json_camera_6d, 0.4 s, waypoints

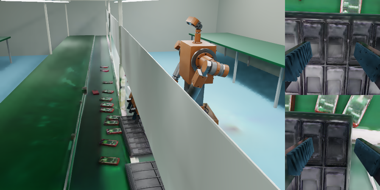R -102 115 1996, -39 89 23, -25 -35 90, 64. L -52 178 1798, -30 92 26, -25 -34 91, 64. Camera 879, 0 -94 -34
{"right": {"position": [-0.102, 0.115, 1.996], "rotation": [-0.883, -0.298, -0.362, -0.253, -0.345, 0.904], "gripper": 0.064}, "left": {"position": [-0.052, 0.178, 1.798], "rotation": [-0.921, -0.208, -0.329, -0.247, -0.339, 0.908], "gripper": 0.064}}

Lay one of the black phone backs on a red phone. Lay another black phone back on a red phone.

{"right": {"position": [-0.103, 0.129, 2.002], "rotation": [-0.883, -0.302, -0.358, -0.252, -0.339, 0.907], "gripper": 0.064}, "left": {"position": [-0.053, 0.196, 1.806], "rotation": [-0.923, -0.209, -0.323, -0.240, -0.342, 0.908], "gripper": 0.064}}
